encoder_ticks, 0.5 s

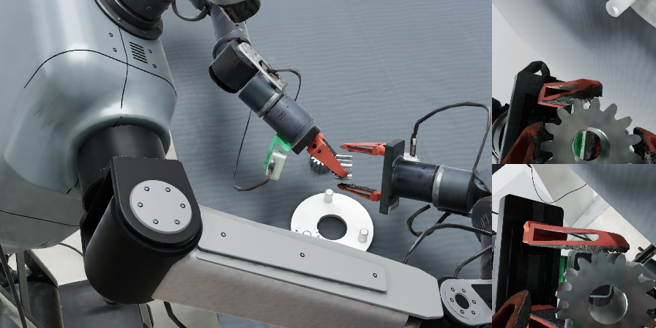R joints 16 160 -106 53 -77 24, 337 -26 130, -69 65 -31, -22 -60 -77, 57. L joints 5 145 -44 99 56 70, 332 -15 121, 55 -72 -43, 29 65 -70, 42. Camera -2 -611 1049, 17 56 -81, 96 -28 0
2229,3864,837,2651,1176,2323,57,2109,3699,1548,3171,2682,2847,42

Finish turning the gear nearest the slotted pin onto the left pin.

2236,3863,816,2654,1157,2314,58,2108,3696,1550,3178,2669,2846,0
